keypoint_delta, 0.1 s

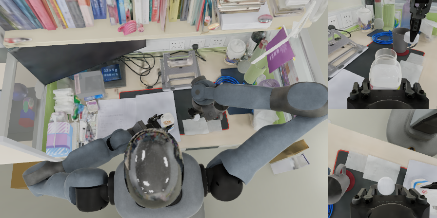R 145 1139 377, 0 100 1, -92 1 -38, 38. L 18 1199 379, 70 53 48, 57 0 -82, 57. Camera 1299, -1 94 34, 100 1 0

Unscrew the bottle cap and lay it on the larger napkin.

R512566498464500482532499514 L500500500477500533523500467
